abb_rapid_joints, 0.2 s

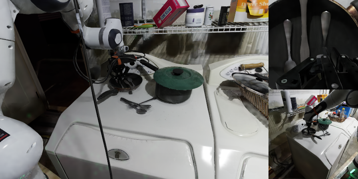R joints 8 22 4 -108 -2 131 -37, 615 126 38, -2 0 -100, -77 63 1, 14. Camera -18 -369 456, 73 46 -51, 50 -86 -6
MoveAbsJ [7.7,22.4,4.0,-107.8,-2.5,130.7,-36.8], vmax, fine, tool0;
g_MoveTo 13.7;

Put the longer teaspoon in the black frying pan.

MoveAbsJ [7.8,23.1,3.9,-106.1,-2.6,130.7,-36.7], vmax, fine, tool0;
g_MoveTo 18.6;
